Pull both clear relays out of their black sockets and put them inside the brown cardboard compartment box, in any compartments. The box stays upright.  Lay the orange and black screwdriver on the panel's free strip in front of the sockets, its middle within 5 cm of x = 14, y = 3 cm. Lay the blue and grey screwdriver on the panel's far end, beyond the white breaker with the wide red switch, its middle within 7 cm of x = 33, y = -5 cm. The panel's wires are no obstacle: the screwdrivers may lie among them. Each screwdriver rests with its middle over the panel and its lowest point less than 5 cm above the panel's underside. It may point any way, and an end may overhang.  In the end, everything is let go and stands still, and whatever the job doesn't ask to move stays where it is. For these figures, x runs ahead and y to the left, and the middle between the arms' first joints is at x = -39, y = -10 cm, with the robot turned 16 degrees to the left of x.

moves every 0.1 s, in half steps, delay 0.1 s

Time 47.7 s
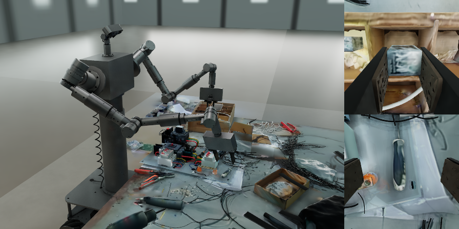C520 R569699608530593521582486444079e457646602 L566689760496599483404501529026e501669795

L498526501
L498526501
L500524500
L500526500
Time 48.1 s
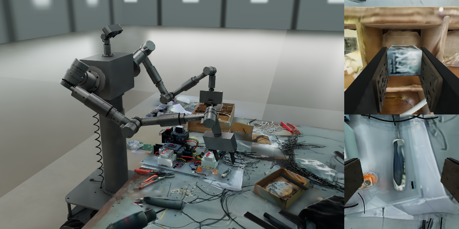C520 R569699608530593521582486444079e457646602 L566695760496598483404501529026e498670796

L500526500
L498526501
L498526501
L498526501
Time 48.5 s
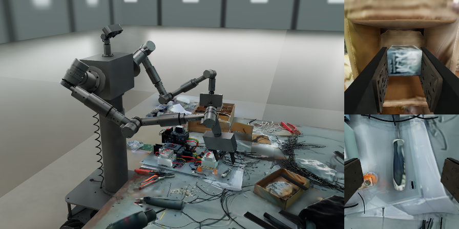C520 R569699608530593521582486444079e457646602 L566701760496598483404501529026e496671797

L500526500
L500522500
L500518500
L500512500
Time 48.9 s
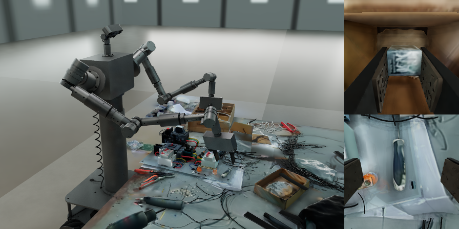C520 R569699608530593521582486444079e457646602 L566705760496598483404501529026e494672798

L500508500
L500504500500498500514
L500502500500498500513
hold
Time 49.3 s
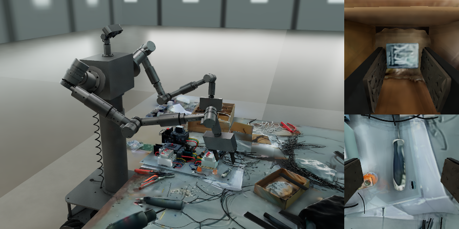C520 R569699608530593521582486444079e457646602 L566707760496599483404501529037e493673798

hold
hold
hold
L498490501
L500478500
